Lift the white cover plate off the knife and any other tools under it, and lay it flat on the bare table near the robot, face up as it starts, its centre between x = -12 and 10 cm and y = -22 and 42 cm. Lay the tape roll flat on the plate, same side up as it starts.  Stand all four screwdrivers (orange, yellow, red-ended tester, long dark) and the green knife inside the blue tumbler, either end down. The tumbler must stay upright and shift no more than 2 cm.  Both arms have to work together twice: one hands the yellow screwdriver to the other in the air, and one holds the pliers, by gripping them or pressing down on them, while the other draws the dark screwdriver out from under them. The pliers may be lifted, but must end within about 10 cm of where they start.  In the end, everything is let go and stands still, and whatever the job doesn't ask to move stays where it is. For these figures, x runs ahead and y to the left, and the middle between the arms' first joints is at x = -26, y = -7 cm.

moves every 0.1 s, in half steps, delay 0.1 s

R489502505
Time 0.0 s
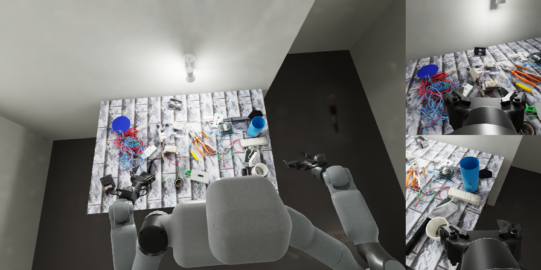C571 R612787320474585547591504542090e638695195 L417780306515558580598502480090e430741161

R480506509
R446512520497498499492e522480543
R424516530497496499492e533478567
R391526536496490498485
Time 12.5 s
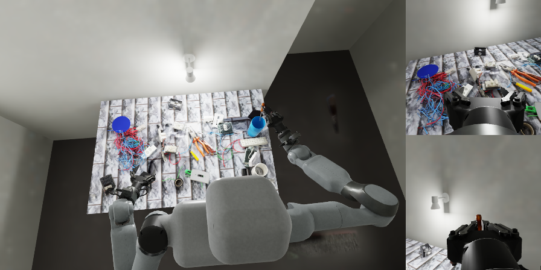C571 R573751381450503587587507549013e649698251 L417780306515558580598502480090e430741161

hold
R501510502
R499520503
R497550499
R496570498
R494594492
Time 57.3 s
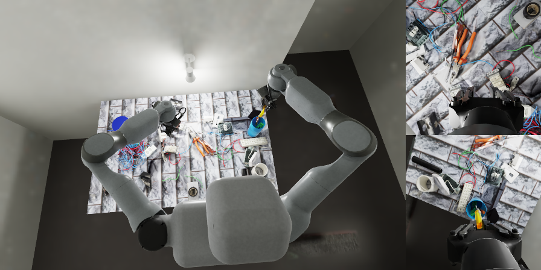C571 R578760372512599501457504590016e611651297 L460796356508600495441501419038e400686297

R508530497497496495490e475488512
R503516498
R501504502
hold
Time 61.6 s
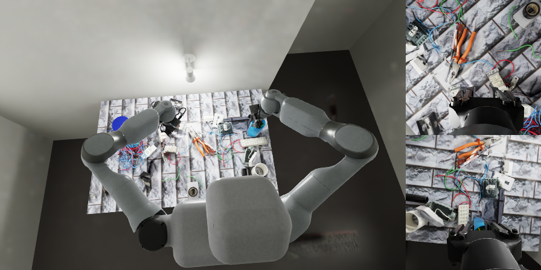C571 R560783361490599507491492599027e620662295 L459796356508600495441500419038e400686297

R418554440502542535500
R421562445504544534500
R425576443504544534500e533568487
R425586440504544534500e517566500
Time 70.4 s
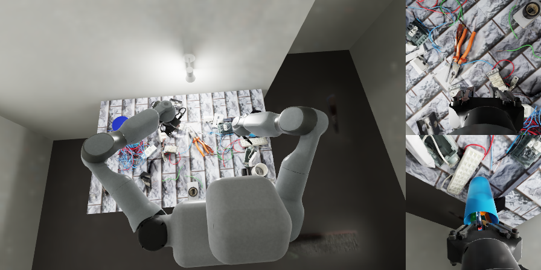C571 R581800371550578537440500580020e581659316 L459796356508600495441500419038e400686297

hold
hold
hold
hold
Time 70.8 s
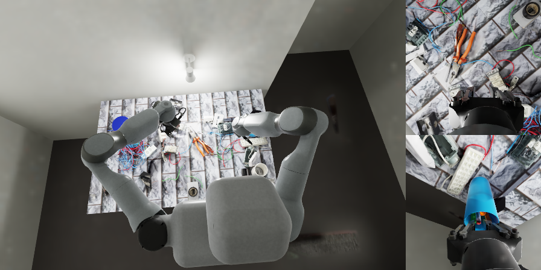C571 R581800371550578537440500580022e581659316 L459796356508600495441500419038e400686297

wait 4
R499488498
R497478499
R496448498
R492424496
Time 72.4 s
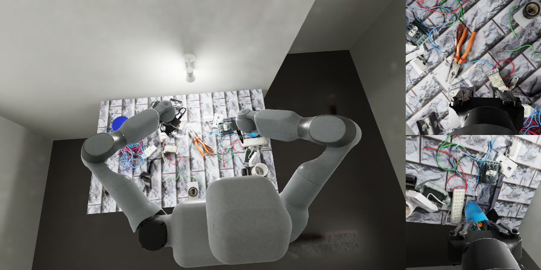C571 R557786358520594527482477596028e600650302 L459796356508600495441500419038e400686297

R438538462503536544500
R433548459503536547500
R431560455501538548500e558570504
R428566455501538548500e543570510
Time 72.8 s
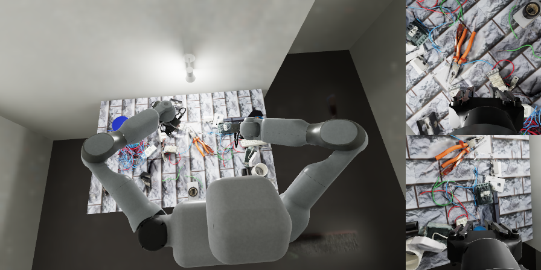C571 R542793353495596529517472595030e610659302 L459796356508600495441500419038e400686297

R433572459502536545500 L508508504503504501500
R434580456499536544500 L514516507503508501500
R432586454497536546500e522604521 L538538513501516502500
R432586454500536546500e511612524 L552554523502522503500
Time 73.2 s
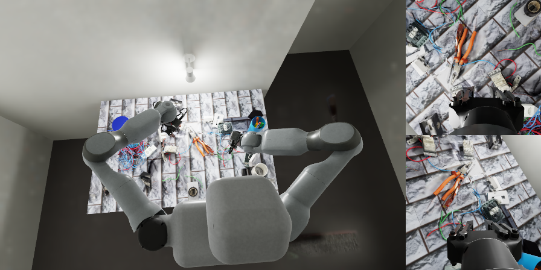C571 R529804349476590536545478586030e616674304 L461799358508600496438502421038e402687299

R437588454499536544500 L569574530503528505500
R436590449496536544500 L576586537505532507500
R446580457498530536500 L572580531505530507500
R451570461498524528500 L558568528503526505500
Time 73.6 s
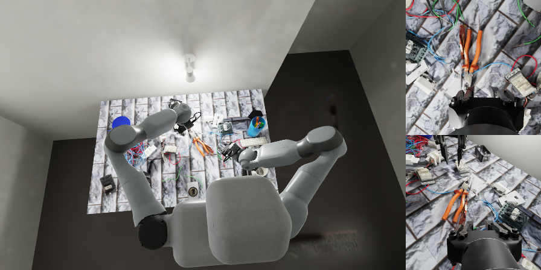C571 R515819343457577548572497569030e616698309 L478815364503600498421501438038e418695310

R465550470498514518500 L535546520502516503500
R476534480499508513500 L523530513502508503500
R487514492500504507500 L509514506
R494508495 L506506501
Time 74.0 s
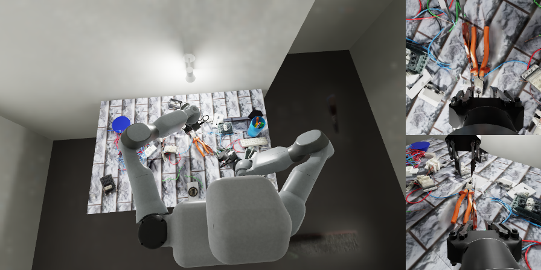C571 R510826340454573551577505564030e614709310 L483821366501600500417501444038e426700314

R496500501
R496500501
hold
hold
hold
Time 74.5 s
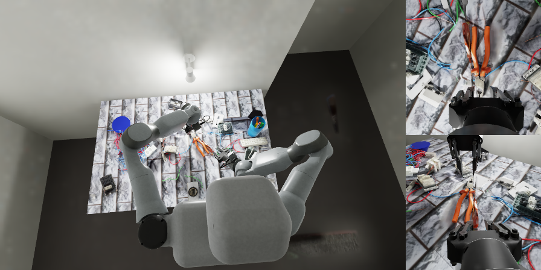C571 R510826339454573551577505563030e614710310 L483822367501600500417500445038e427700314

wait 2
L502510499
L500520500
L499538498
L499550498
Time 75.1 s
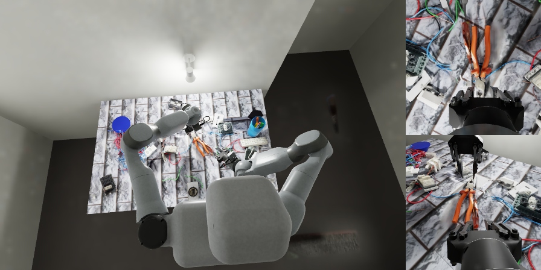C571 R510826339453572551577505563030e613710310 L484825367501600500416501445038e428702314

L499546498
L497532499
L499520503
L500518500
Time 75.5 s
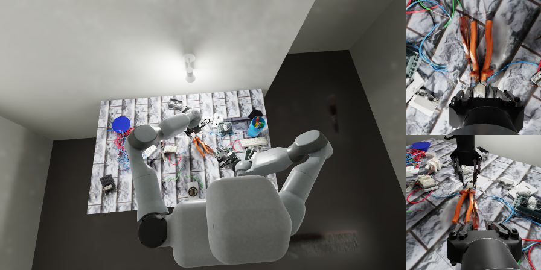C571 R510826339453572551577505563030e613710310 L484833366501600500417500445038e430707315

L500510500500500500472
L497504499500500500472
L498500501500500500480
L498500501500500500483
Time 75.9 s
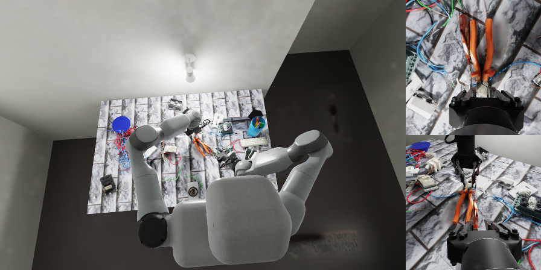C571 R510826339453572551577505563030e613710310 L484834366501600500416501445028e431708315

L498500501500500500483
L498500501500500500483
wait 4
R495510503
R490520507500504500500
R484532508
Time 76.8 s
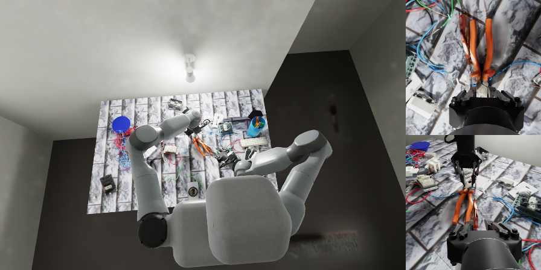C571 R509828341454572552578505562030e612712311 L484834366501600499416501445028e431708315

R480538509497504499500
R481532511
R483522511
R488518511
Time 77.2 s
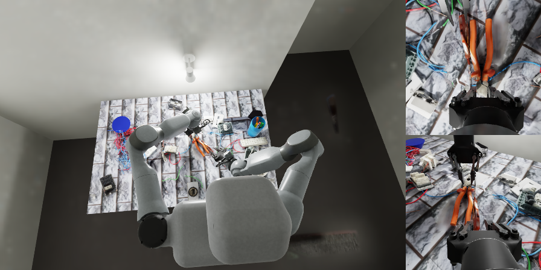C571 R506833343455573552579505561030e607716313 L484834366501600499416501445028e431708315

R490516510
R492510503500500500470
R497504499500500500470
R501502497500500500481
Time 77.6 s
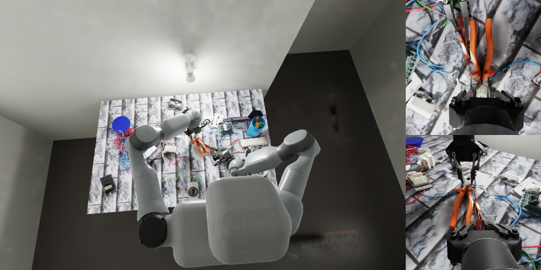C571 R504835345455573552579505561017e605718313 L484834366501600499416501445028e431708315

R501502497500500500484
R501502497500500500484
R502502499500498500484
hold
hold
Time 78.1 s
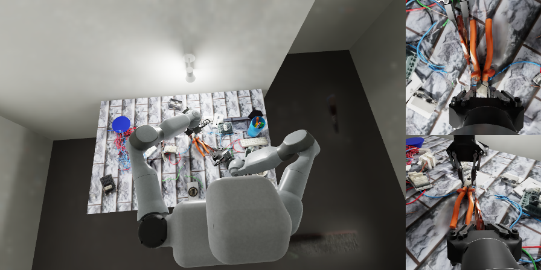C571 R504835344455572552579505561017e605718313 L484834366501600499416501445028e431708315

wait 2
R509500492
R514500485
R530500470
R541498457
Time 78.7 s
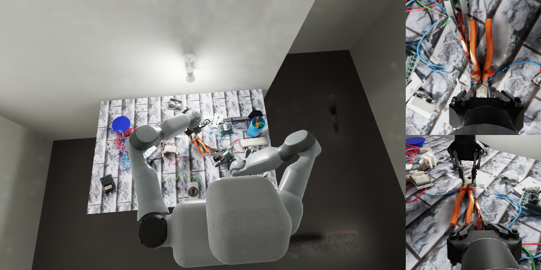C571 R507835342454572552578505562017e608717312 L484834366501600499416501445028e431708315

R550498449
R550496446
R549496447
R546496450
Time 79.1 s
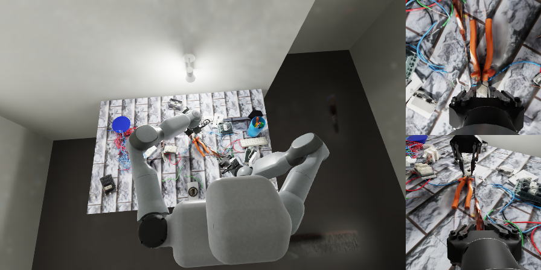C571 R516835331455572552578505562017e614716308 L484834366501600499416501445028e431708315

R535498462
R524498474e526502478
R509498489e516504484
R503498498
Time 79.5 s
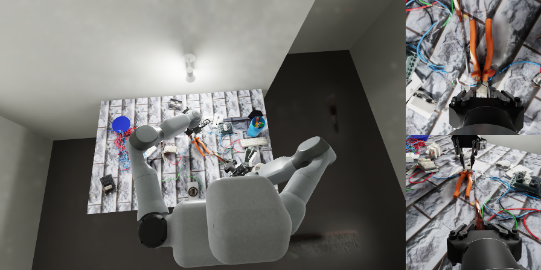C571 R521835326455573552578505562017e618716305 L484834366501600499416501445028e431708315

hold
hold
hold
hold
R502488503
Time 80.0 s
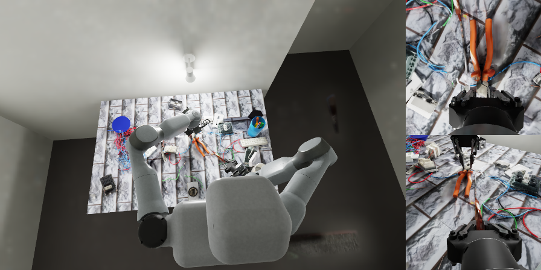C571 R522835326455573552579505562017e620716304 L484834366501600499416501445028e431708315

R505478507
R517450518
R527428525
R553406539500494493490
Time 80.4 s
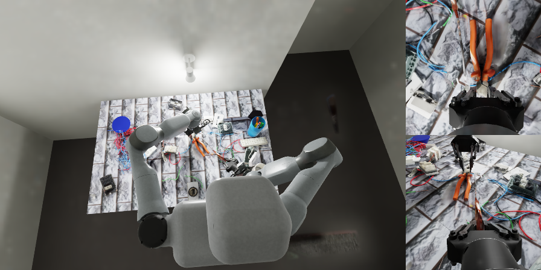C571 R523829327455573551578505562017e624710300 L484834366501600499416501445028e431708315

R570394546498486487490
R587386564498482482490
R592386571498478479490e581430353
R590384582499474477490e560458367
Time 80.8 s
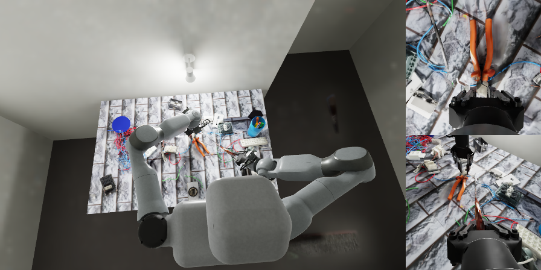C571 R537812331457582539568500574017e638691284 L484834366501600499416501445028e431708315

R584382588501474477490
R579380594502470474490
R574382590498468472490
R569382594499466470490e447370546 Le505490504
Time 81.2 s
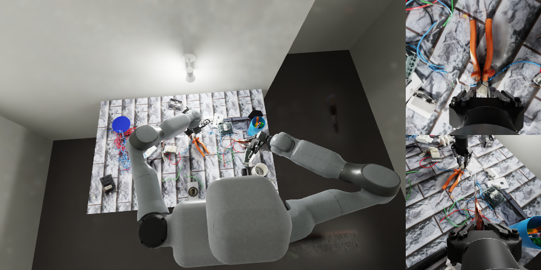C571 R555790344467592523546495589017e641678270 L484834366501600499416501445028e431708315

R564382594497464468490e420344560 Le505490504
R566384593497460461490 L500500500500500500514
R558384596498458458490 L502500499500500500513
R544388589498456458490 L502488499500500500510
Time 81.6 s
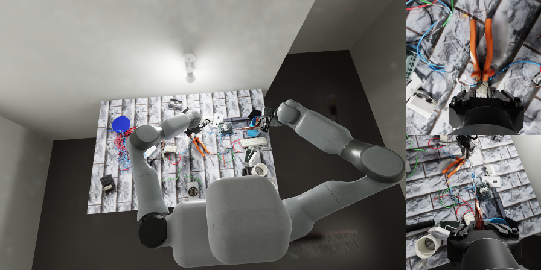C571 R566772356481597512521493597017e629657279 L483834366501600500416501445033e431707315

R535388587499456460490 L502478499
R526398577502456457490 L501448502
R520408569505456458490 L504424502
R509420549509456460490 L491398494499494496500
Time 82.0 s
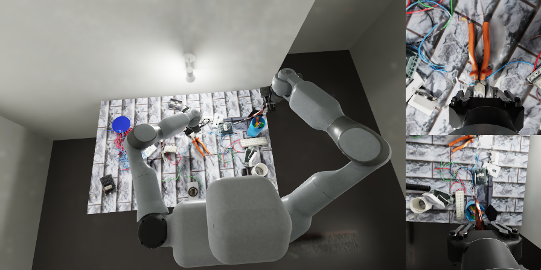C571 R574752370506599508487493599017e609641287 L483828366500600499416500445039e428703314

R510426539513458459490 L474388479498488494500
R506438515517458462490 L442402462497478495500
R504450502521458464490 L430420446494472492500
R505464487522458465490 L431440445493474493500
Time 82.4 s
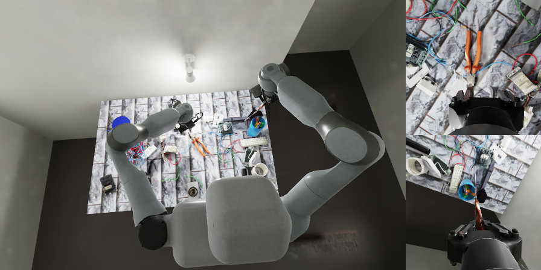C571 R577739377528593524456490589017e598632286 L474808361504600497424501435039e415690308

R507470478525458466490 L444450456494478495500
R508492473521466471490 L467468469497486495500
R507512471516472477490 L478480481498492497500
R506526481508484487490 L494490487
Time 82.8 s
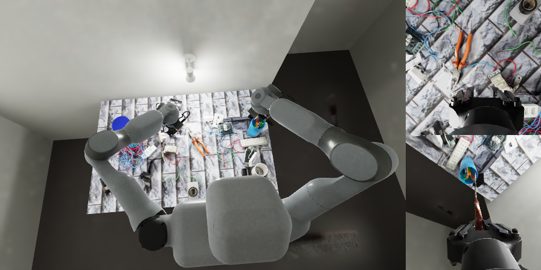C571 R579736374538580547432489573017e597626276 L462800355507600495434501425039e402685299

R504528488501494494490 L499496496
R502514499
R502506499
hold
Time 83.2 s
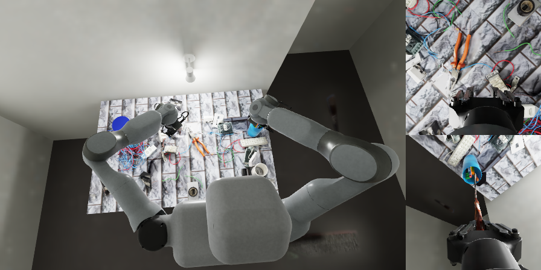C571 R580740372538577550428490569017e596625276 L462799354508600494434501425039e401684298

hold
hold
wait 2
R500512500
R500524500
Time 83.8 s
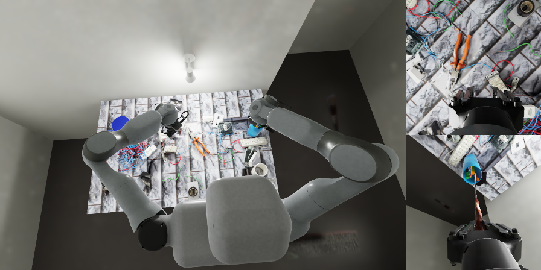C571 R580740373538577551428490569017e596625276 L462799354508599494434501425039e401684298

R501552497
R499574496
R499590491
R499594491
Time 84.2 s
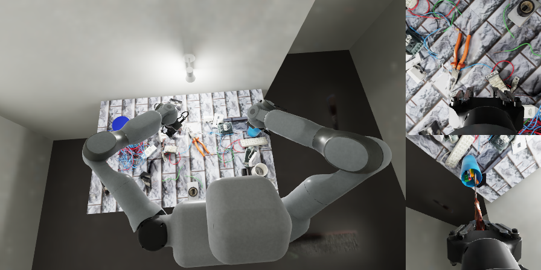C571 R580750373538577552428489569017e595628282 L462799354508599494434501425039e401684298

R500596493
R500598493
R500588493
R500576493
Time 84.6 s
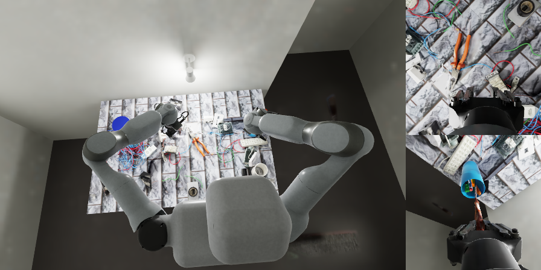C571 R579768373538577551428490569017e593636294 L462799354508599494434501425039e401684298

R499558496
R501550494
R502538499
R500532500
